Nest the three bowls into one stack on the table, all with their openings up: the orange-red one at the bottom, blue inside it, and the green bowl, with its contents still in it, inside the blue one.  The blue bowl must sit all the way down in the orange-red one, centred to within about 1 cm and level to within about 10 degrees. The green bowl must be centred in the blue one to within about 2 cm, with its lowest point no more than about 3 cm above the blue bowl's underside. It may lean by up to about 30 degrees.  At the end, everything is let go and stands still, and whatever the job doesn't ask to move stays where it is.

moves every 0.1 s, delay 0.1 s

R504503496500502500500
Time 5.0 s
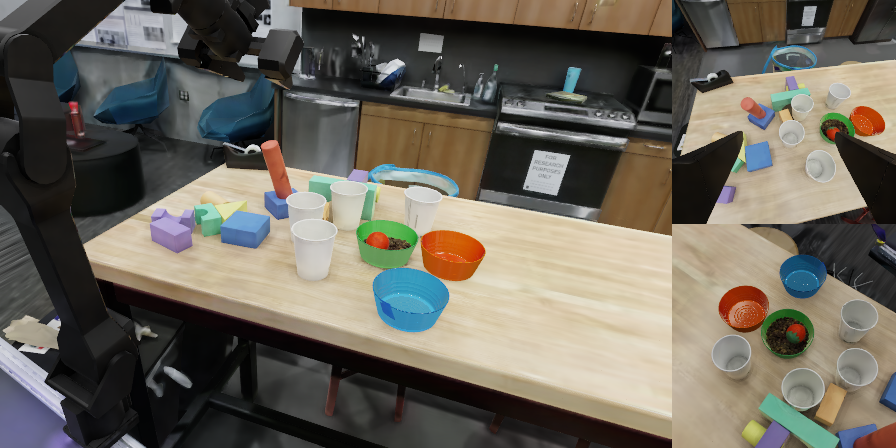C528 R474532421537564568588499453086

R508506493501503501500
R520514484501506502500
R528520476502508502500
R537527468502510502460
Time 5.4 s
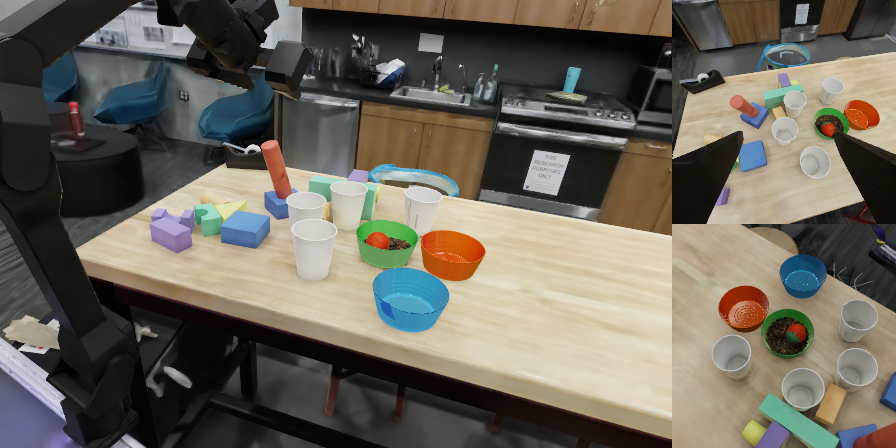C528 R483539414541564565584501445079

R542531465502511503460
R545534463502512503460
R544534463503513503481
R544534463503514503500
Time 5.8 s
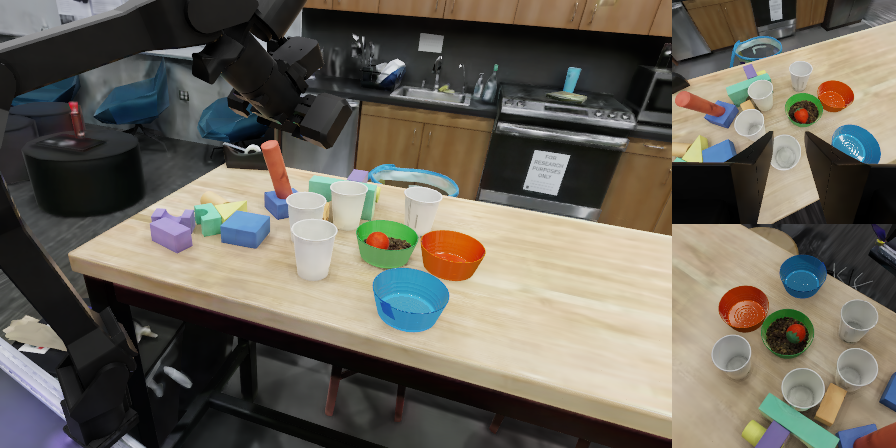C528 R498551400549564560574506433031

R545534464503514504500
R544534465503513503500
R545536464503514503500
R544537464502513503500
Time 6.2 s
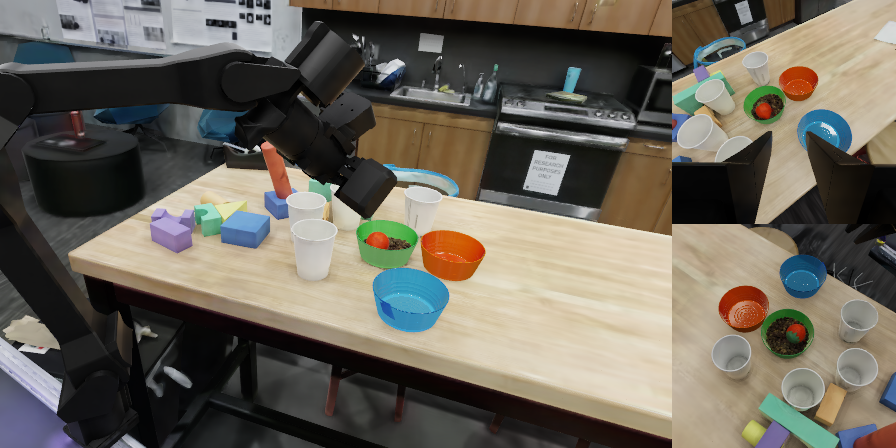C528 R518567383557564551557513419031

R544537465502512504500
R543536467502511503500
R541536470503511503500
R532533477502509502500
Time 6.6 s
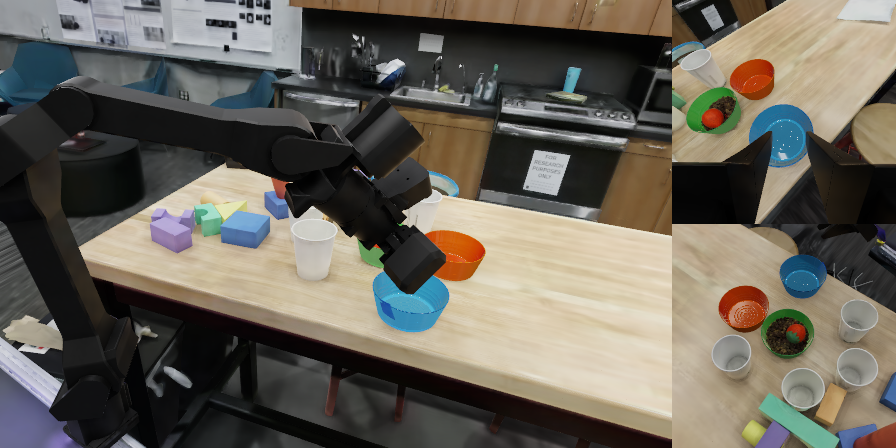C528 R534582370562565543544517412031

R525529485501506501500
R515522494501504501500
R508515498
R503506500
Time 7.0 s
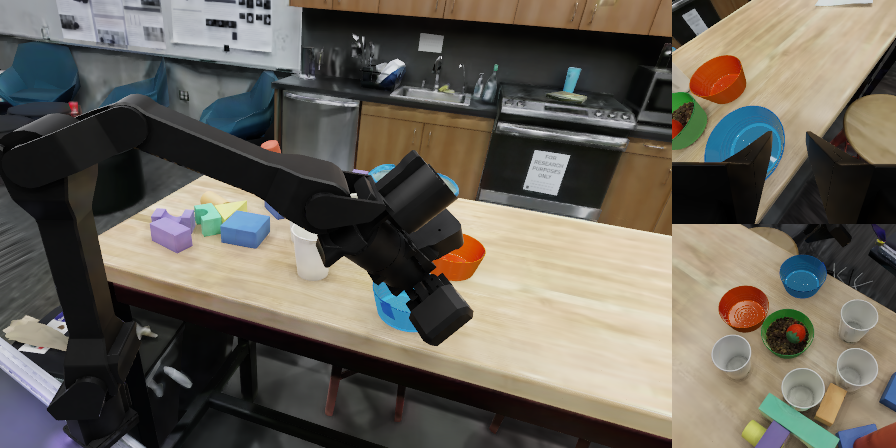C528 R539590368563566541539519410031

hold
hold
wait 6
R501503502
R501507504
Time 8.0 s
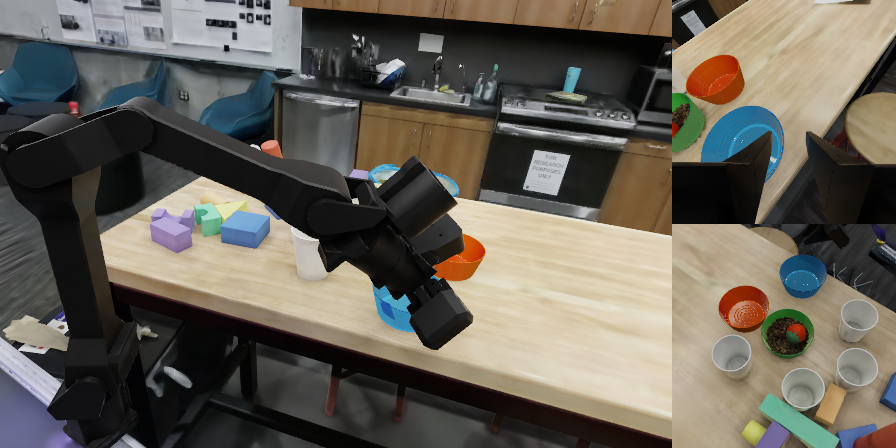C528 R540591368564565541539519410031

R502515507
R503521508
R503520508
R502517507
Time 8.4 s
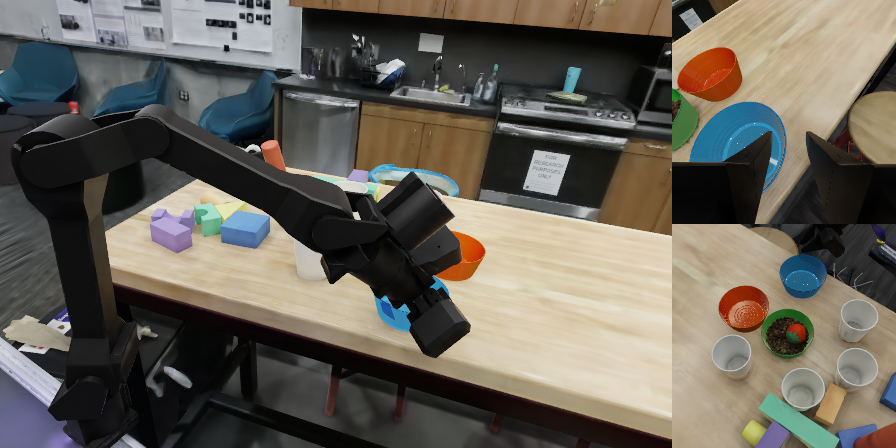C528 R541598371563566541539519410031

R502514506
R501512505
R501509503500500501468
R500506502500500501468
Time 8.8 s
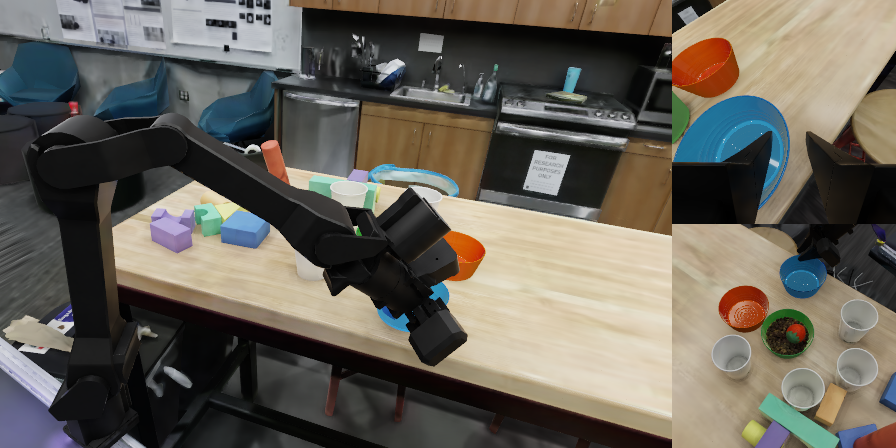C528 R542602373563566541539519410016

R500502501500500501483
hold
hold
hold
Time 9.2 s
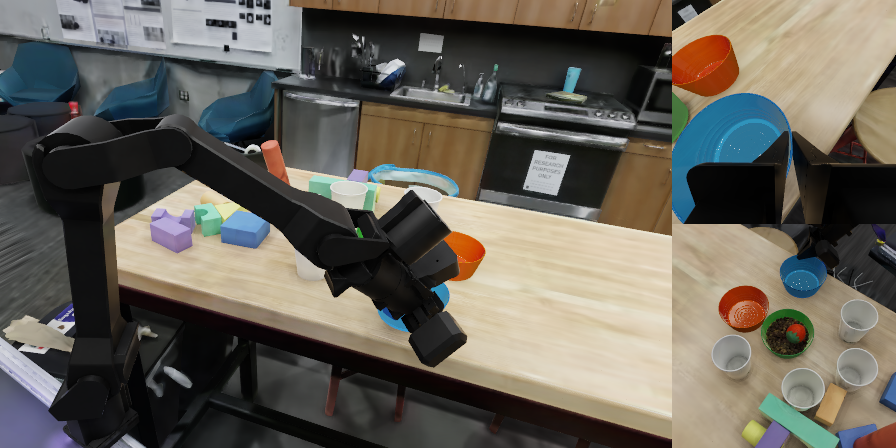C528 R542602373563566541539519410001

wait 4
R500495500
R500490502
R505478507
R509468512
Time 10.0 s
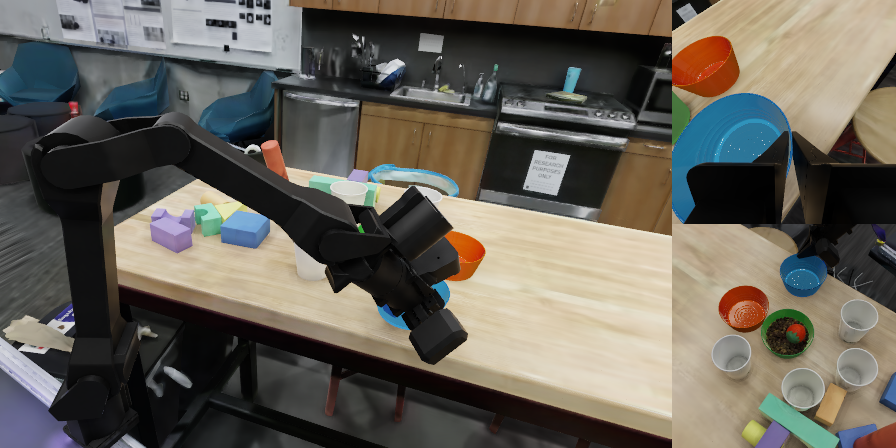C528 R542599374562567541539519410001

R516462523
R522462531
R527470542
R531478546
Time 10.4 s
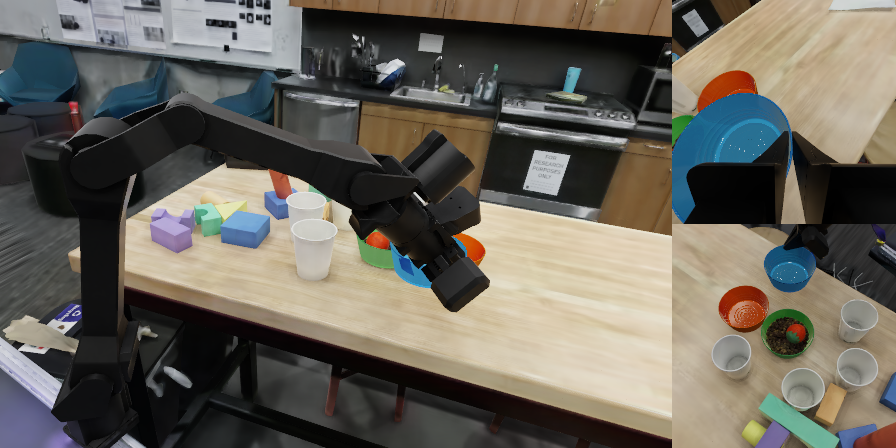C528 R551585386563566541539519410001

R531490548
R530496545
R525500537501500499499
R520502530
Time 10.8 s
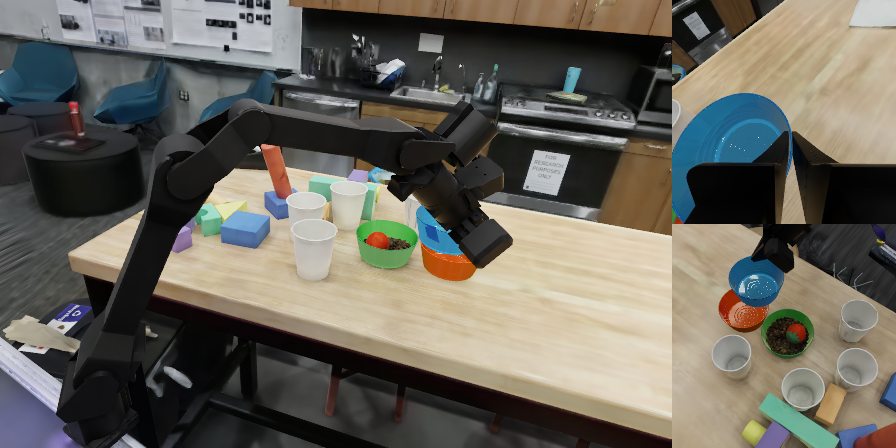C528 R563583404562567541539519410001

R513502519
R508502511
R503499505
R501498502
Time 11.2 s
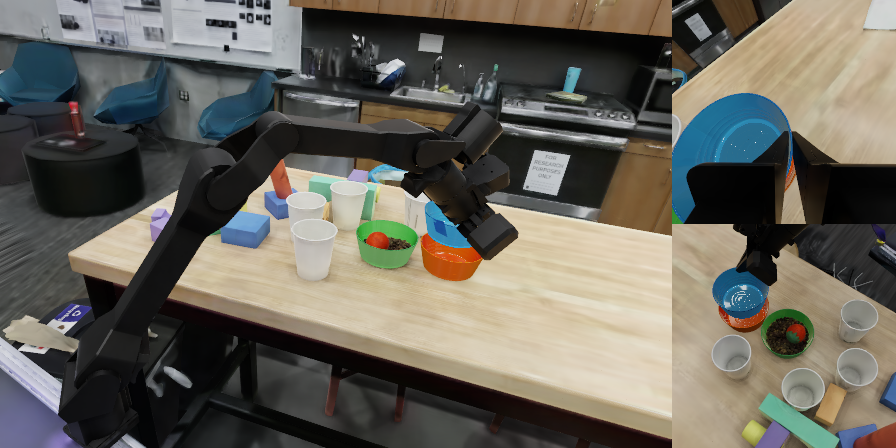C528 R567585409562566541539519410001

hold
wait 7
R500504501
R501507500
R500514501
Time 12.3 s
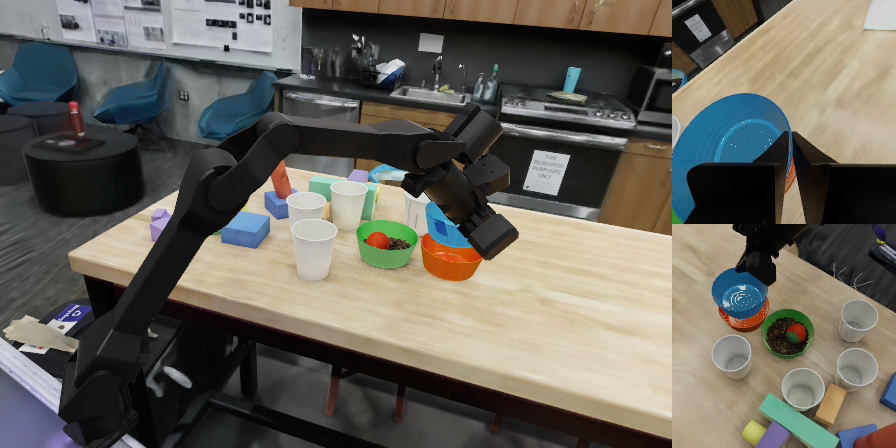C528 R567586409563566542539519410001

R501519500499500500499
R500522500
R500519501
R500517500
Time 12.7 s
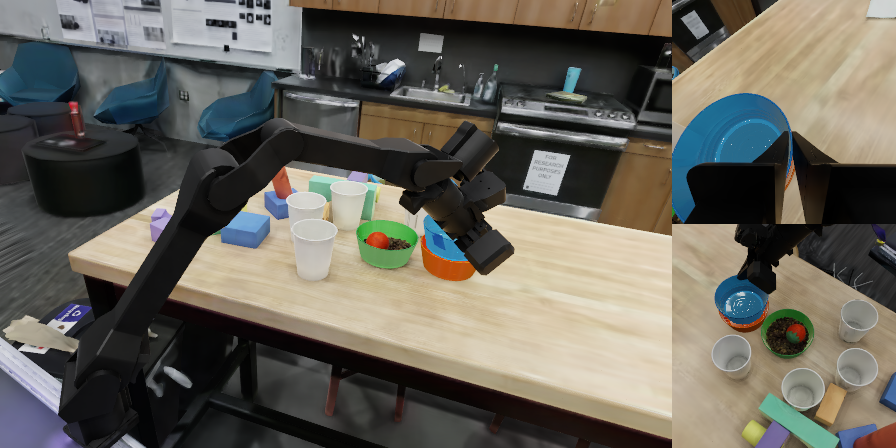C528 R567593409562566541539519410001

R501512500
R501508500
R500506500
R500502499499500501530
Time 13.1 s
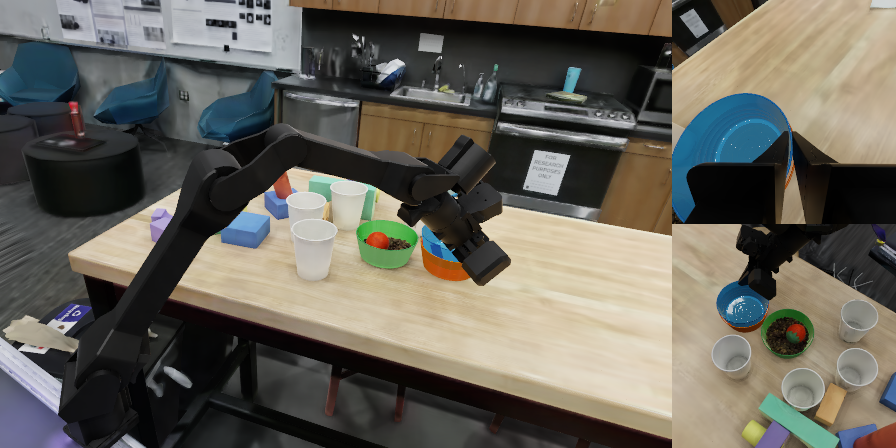C528 R567597409562566541539519410001

R500498499499500501530
R500497501500500500524
hold
hold
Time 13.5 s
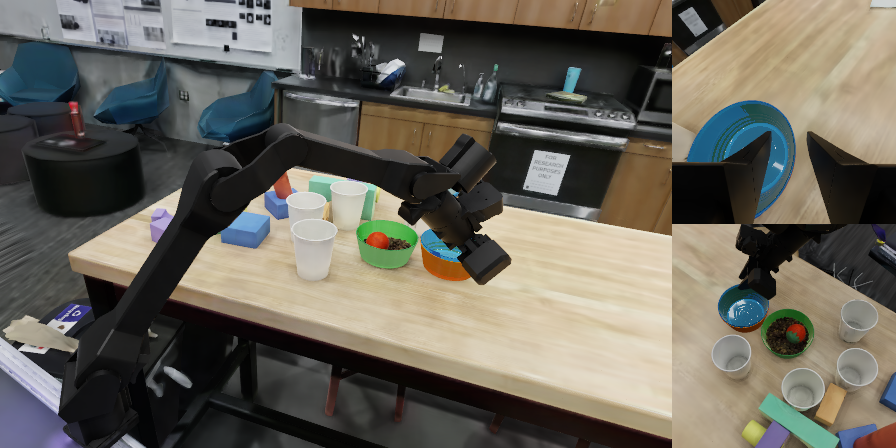C528 R567596409562567541539519410033

hold
hold
R497494498
R495488496
R481486499
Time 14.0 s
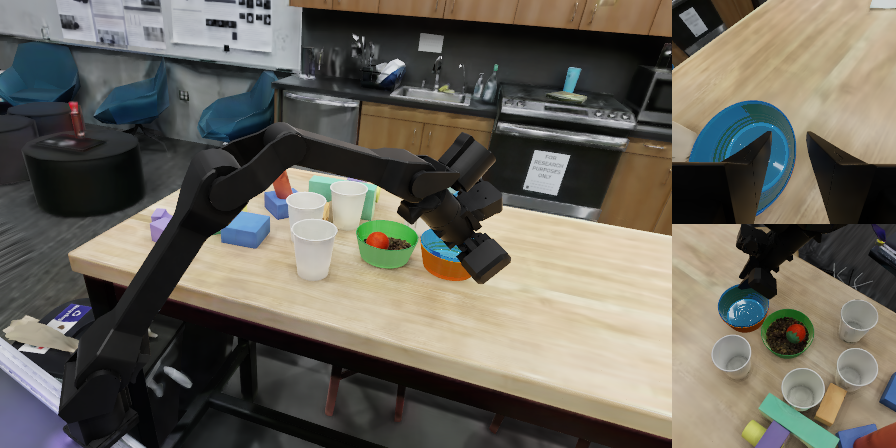C528 R566594409562567541539519410032

R469486500
R452492503502501501500
R442497505503502501500
R446503507503502501500
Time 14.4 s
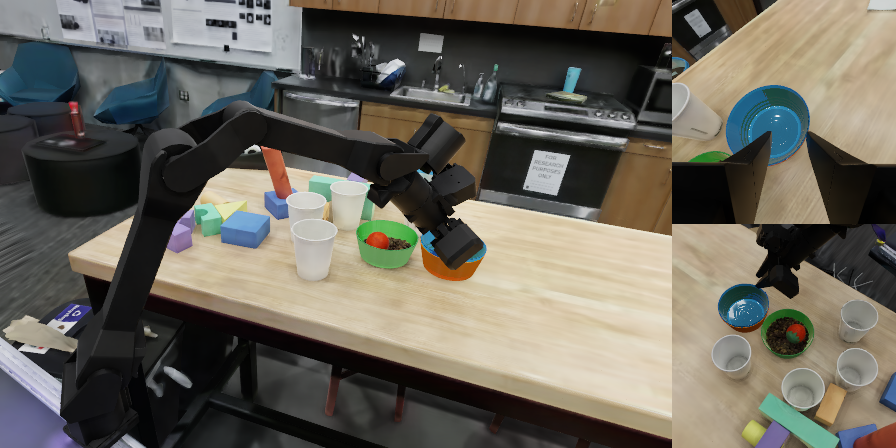C528 R546590411562566542538521410032

R455504507
R472506504
R484505504501500500500
R494503502
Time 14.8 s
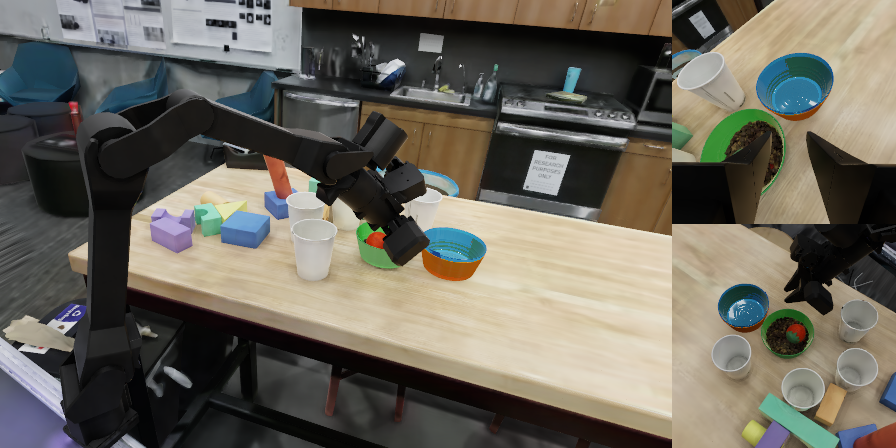C528 R535591412563566542537522410032

R498501501
hold
hold
R501504501
R501506503
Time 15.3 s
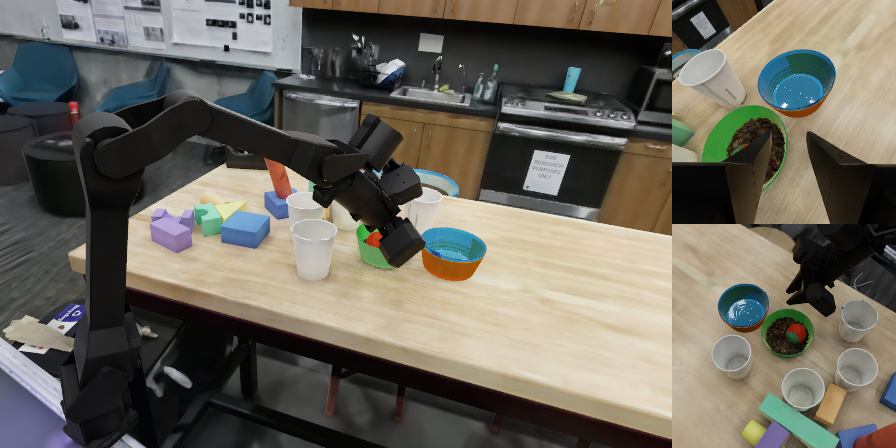C528 R535592413563565542537523410032

R502514504
R503518506
R502519507
R502516506
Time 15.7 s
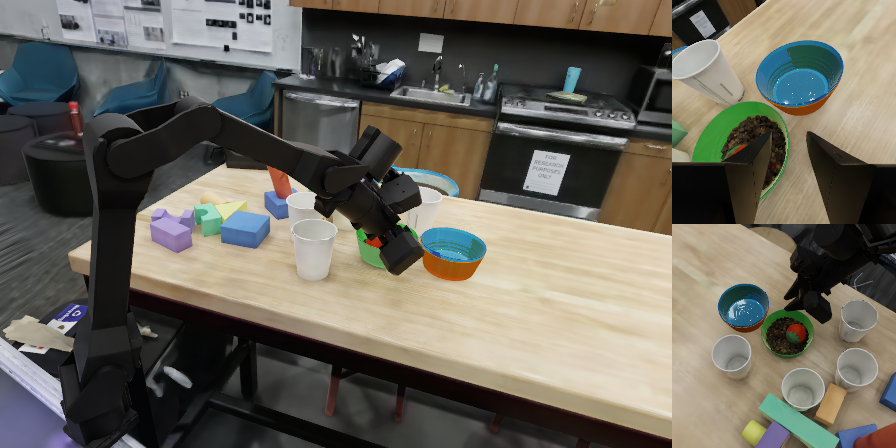C528 R536598415563566542537522410032

R502513504
R502511503
R502506502500501500467
R501505502500501500467
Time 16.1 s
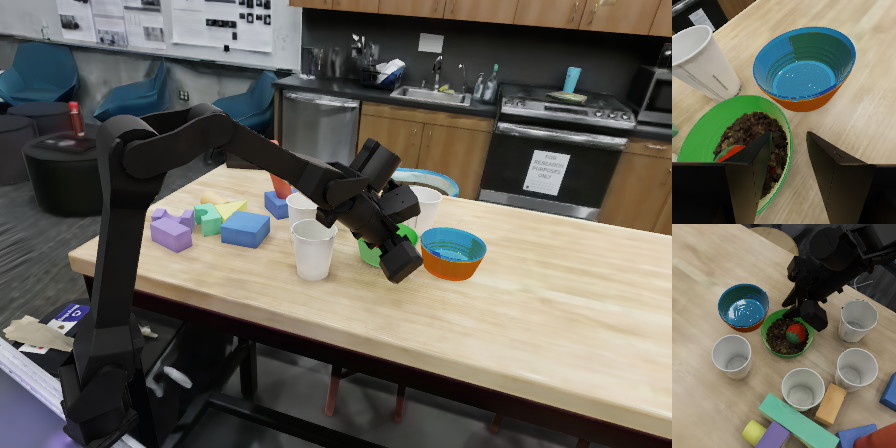C528 R537602416563566542537523410009

R500502501500500500483
hold
hold
hold
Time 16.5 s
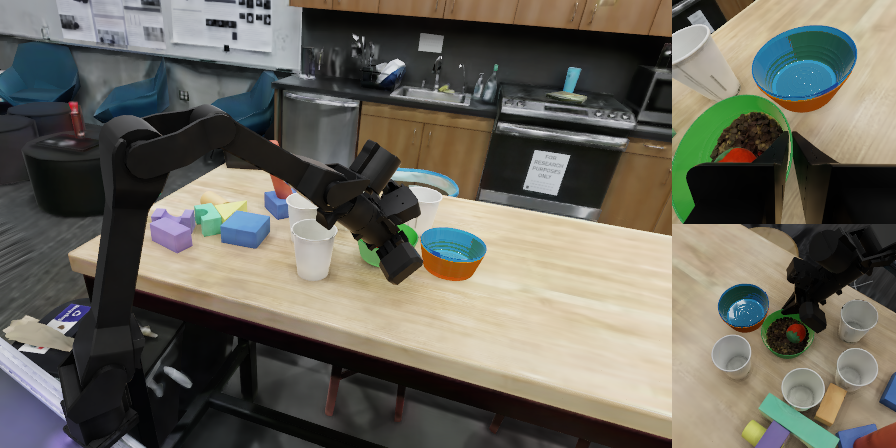C528 R537602417563565542536523410001

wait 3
R500496500
R499492500
R498479501
R498468502
R500459502
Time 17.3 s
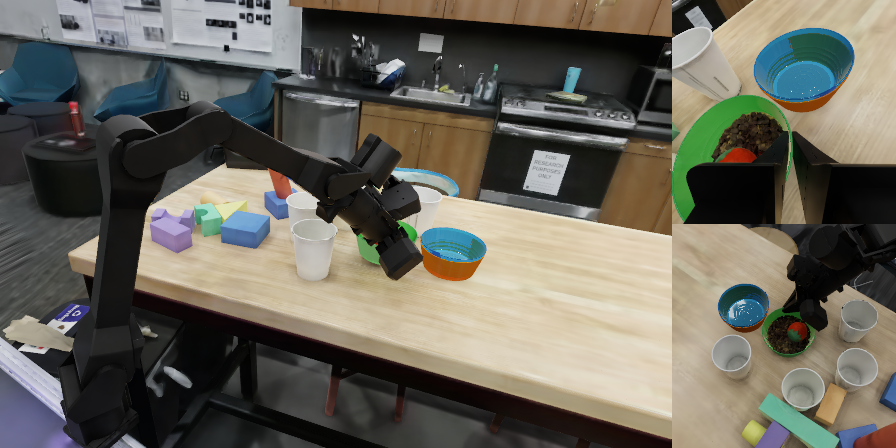C528 R536595417562566542537522410001

R503456501
R510464498
R517471496
R530482492502500500498
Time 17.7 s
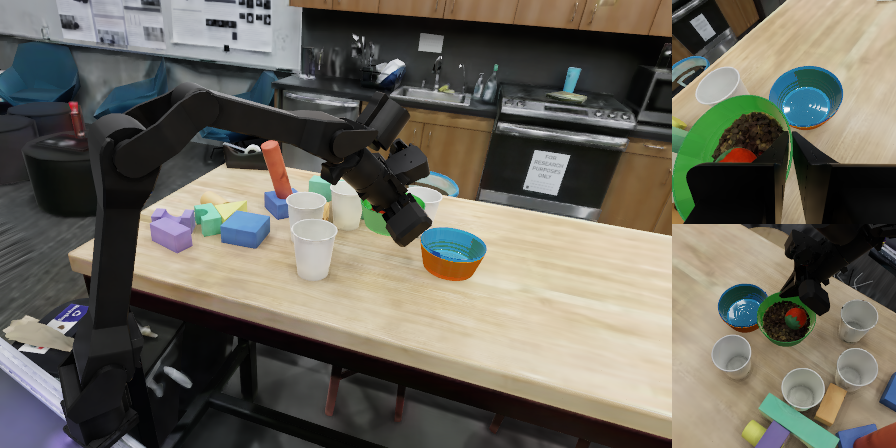C528 R540583416563566541536522409001

R539488491
R546495489
R548499488
R541501490
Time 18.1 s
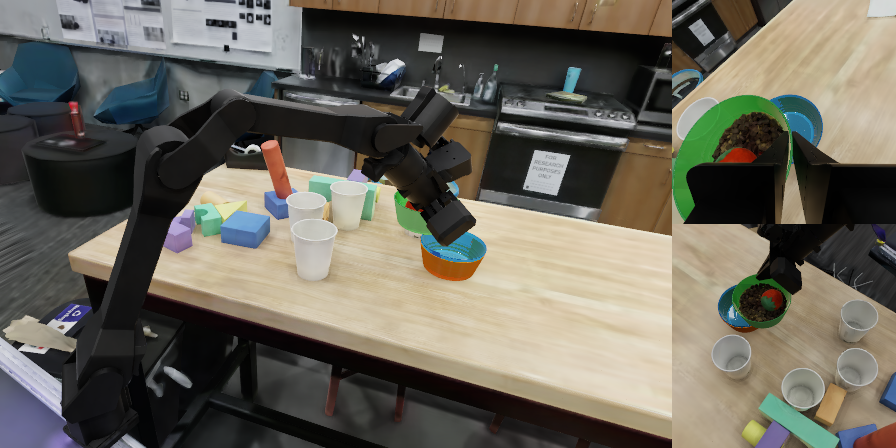C528 R557582412562566542536524410001

R533501493
R521501496
R513500497
R505500499
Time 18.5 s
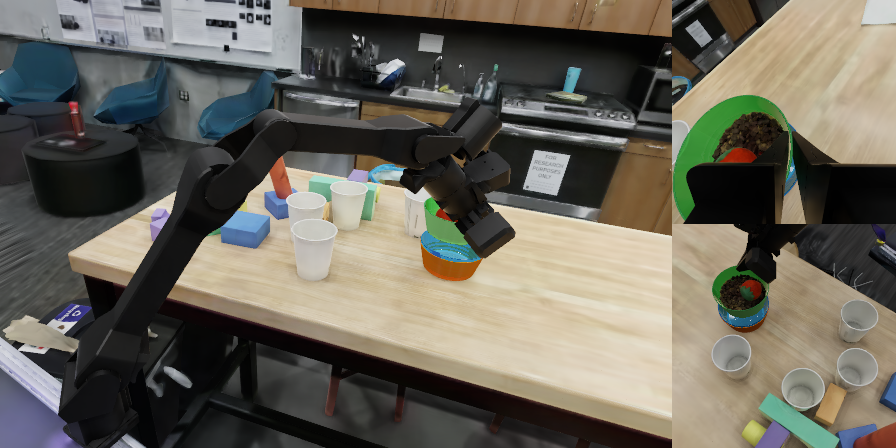C528 R566584409562566542535524410001

R502497500
R500496501
R501496500
R500497500
R501496500
R500497500
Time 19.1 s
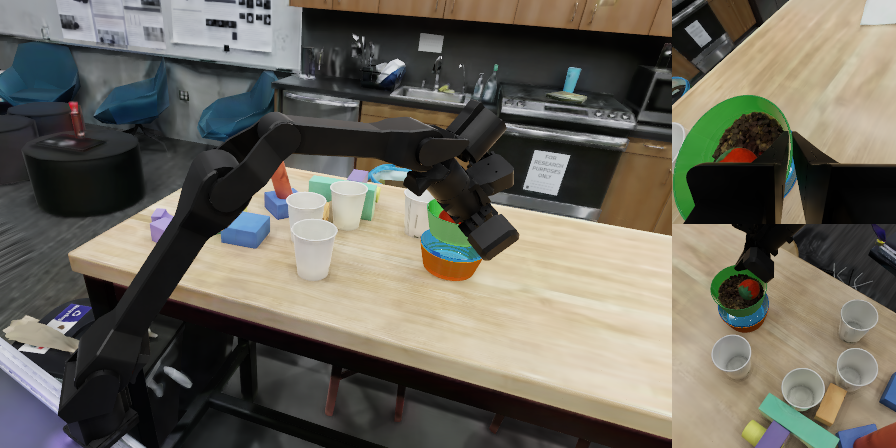C528 R567583409562566542536524410001

R500498499
hold
hold
hold
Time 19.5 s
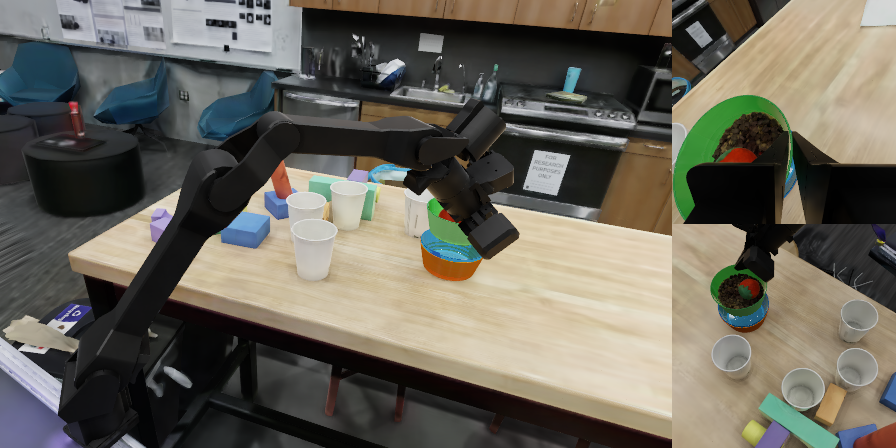C528 R567583409562566542536524410001

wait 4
R500506501
R500510501
R500519501
R500524500
R500524500
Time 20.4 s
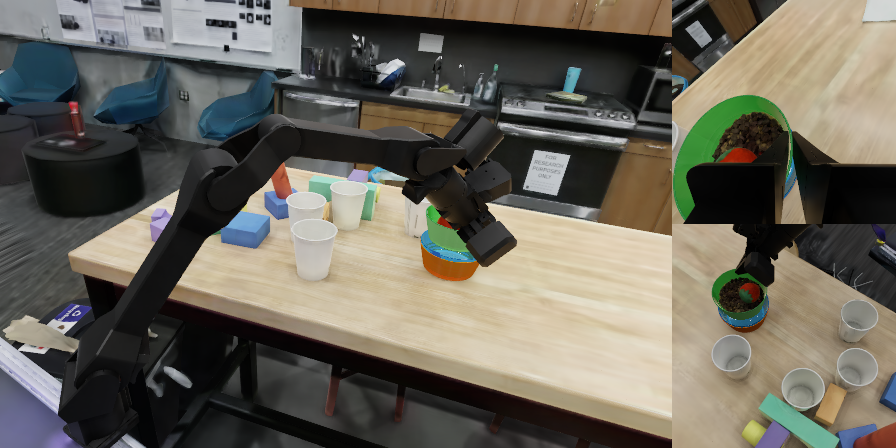C528 R567590409562566543536524410001

R500520500500500501498
R500513500
R500509501
R500501501500500501530
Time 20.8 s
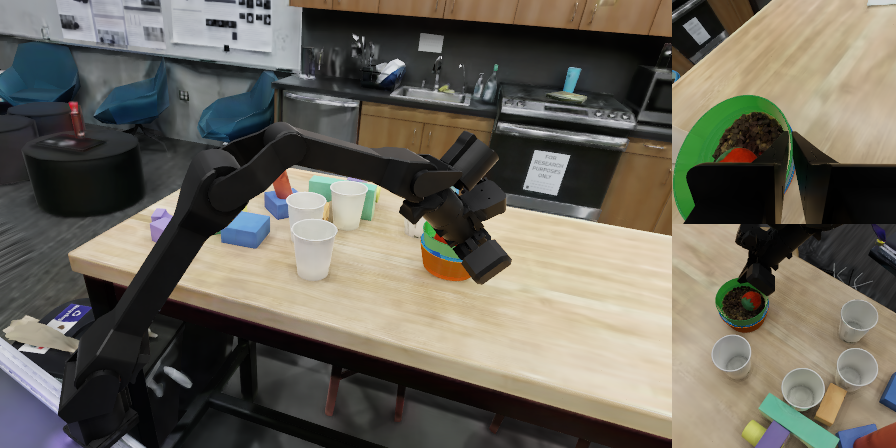C528 R567595409562566543536524410001

R500497500500500501530
R500497499500500500523
R500501500
R499503500
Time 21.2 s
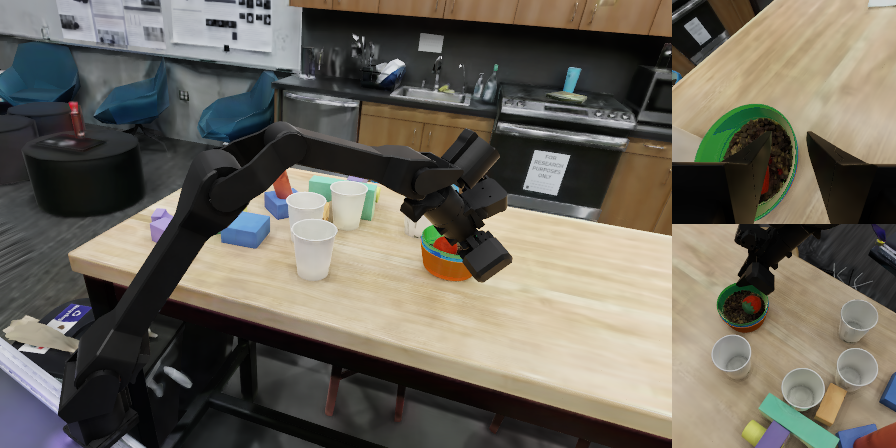C528 R567594409562566543536524410032

R499502500
hold
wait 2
R498496499
R497491496
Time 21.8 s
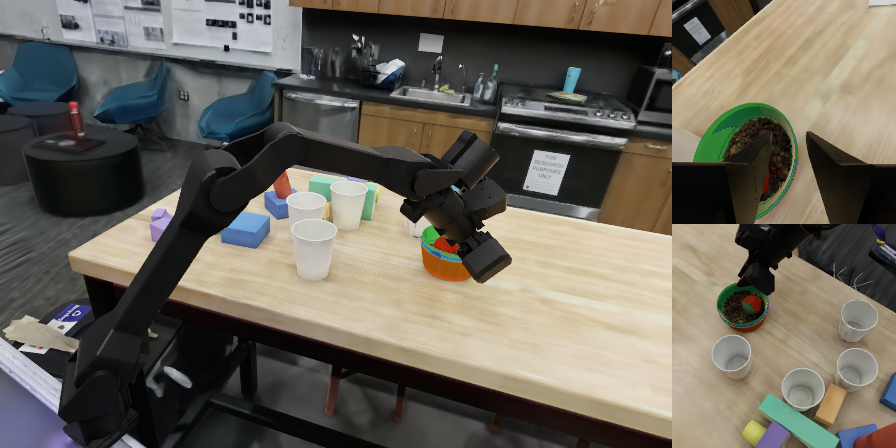C528 R567594409562566543536524410032

R488480492
R481472487
R472467485500500500540
R466467484499500500540
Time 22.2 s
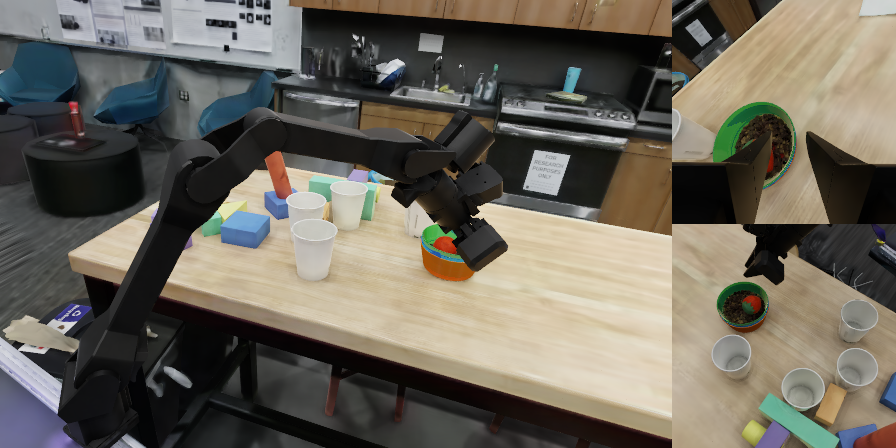C528 R560584405562566543536525410045

R469473485499500500540
R474478488500500500519
R483487492500500501505
R489492495
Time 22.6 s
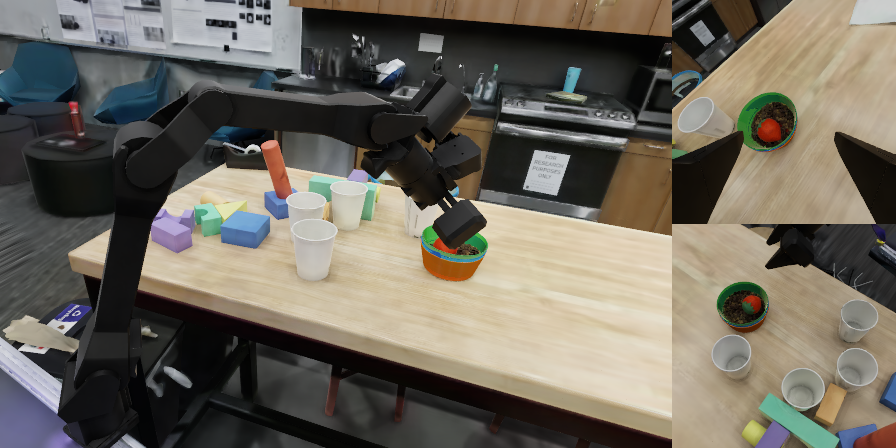C528 R549574400562566542536524410086

R495496498
R498499500
R500499500
hold
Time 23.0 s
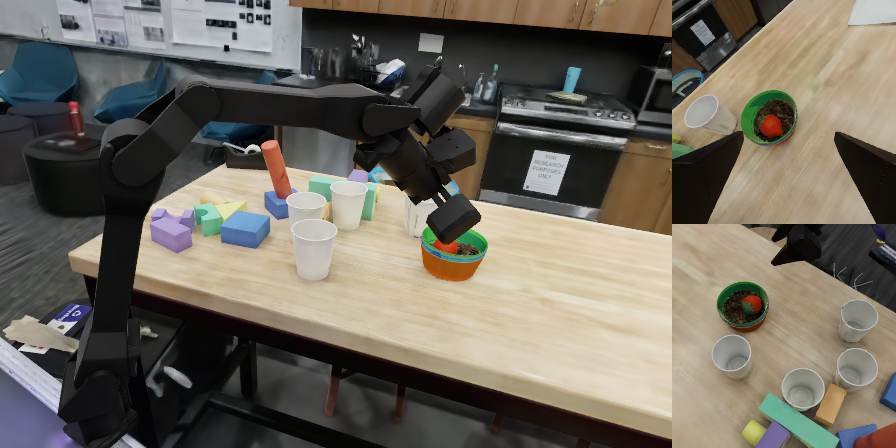C528 R548573400562566542536524410086

hold
hold
hold
hold
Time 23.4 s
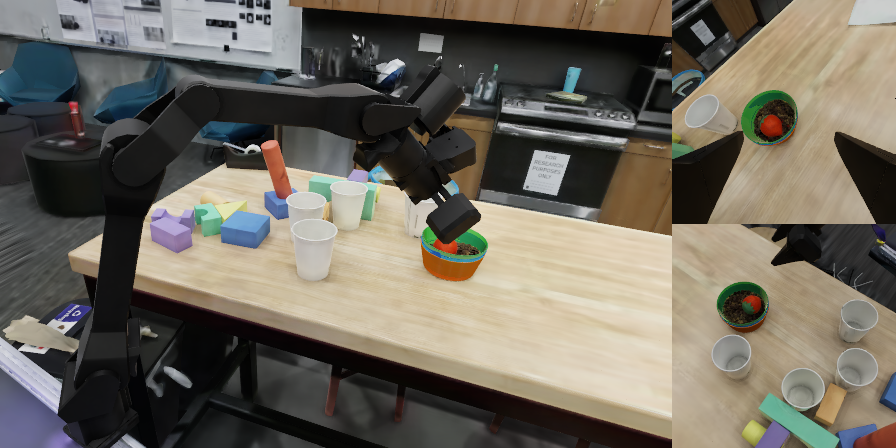C528 R548573400562566542536524410086

hold
hold
hold
hold
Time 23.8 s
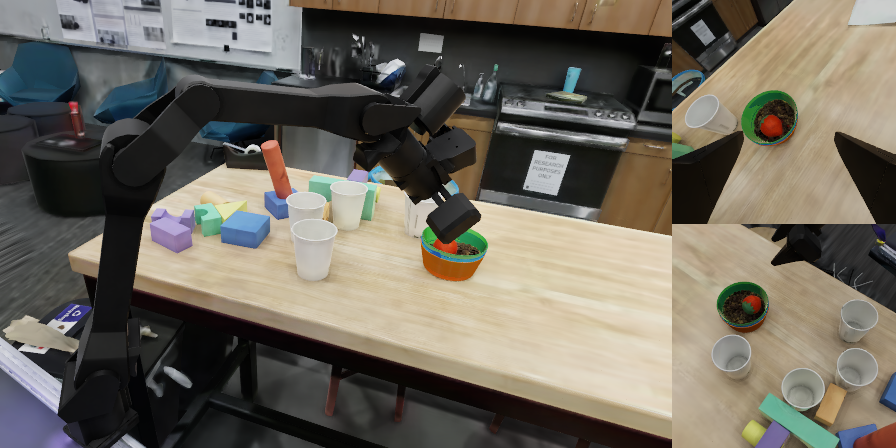C528 R548573400562566543536524410086

hold
hold
hold
hold
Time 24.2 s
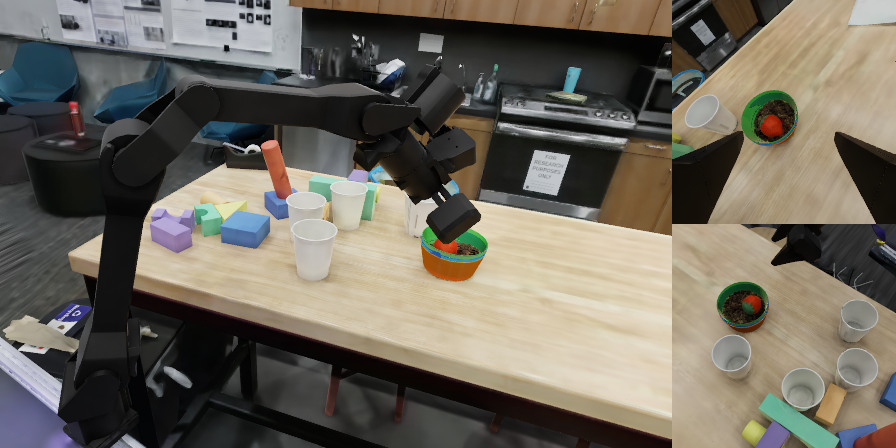C528 R548573400561566543536524410086

done
